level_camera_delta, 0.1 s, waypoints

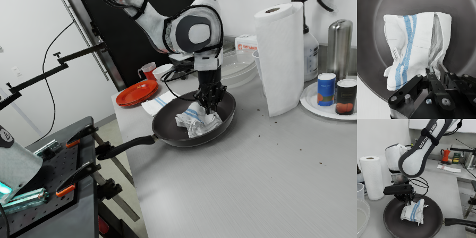R -15 387 603, -22 97 -12, 82 25 52, 14. Camera 429, -18 52 84, 94 34 0

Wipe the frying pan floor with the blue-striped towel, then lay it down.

R502494487499497500486
